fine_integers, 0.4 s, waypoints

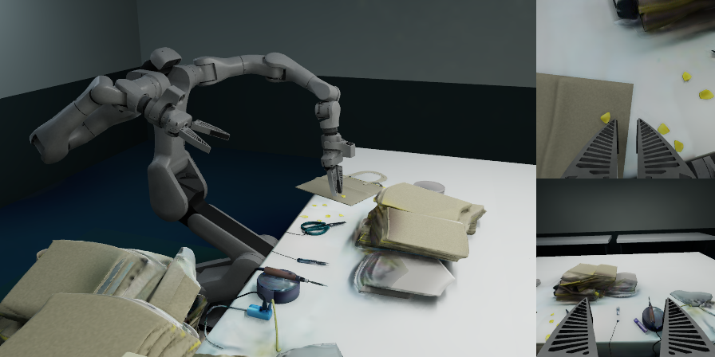R 352 -334 385, 93 0 -38, -1 -100 -3, 119. L 601 254 43, 16 -4 -99, -28 -96 -1, 31. Camera 997 -1668 808, -32 88 -34, 94 34 0
35245,-33437,38468,-25896,341,-17425,11909,60060,25382,4301,30810,-4488,2561,3101

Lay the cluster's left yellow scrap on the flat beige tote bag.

35245,-33437,38468,-25896,341,-17425,11909,57279,19860,3483,30480,-5790,2617,3266
